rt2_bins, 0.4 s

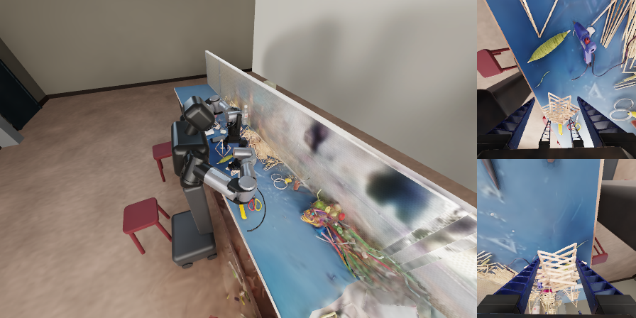R 264 -56 117, -6 33 -94, -98 16 12, 73. L 284 101 187, -9 1 -100, 98 -15 -9, 89. Camera 28 -843 993, 22 70 -68, 95 -31 0

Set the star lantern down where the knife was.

0 104 102 86 129 127 125 85 113 206 127 126 120 121 62
